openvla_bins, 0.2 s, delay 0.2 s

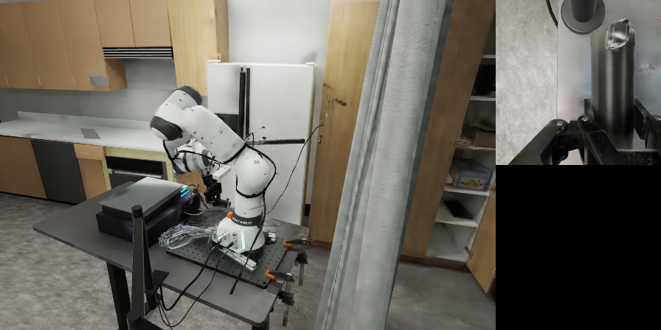R -165 201 1519, 25 93 26, -42 34 -84, 40. Camera 763, 0 -94 -35

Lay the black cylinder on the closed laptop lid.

128 125 127 128 128 129 0
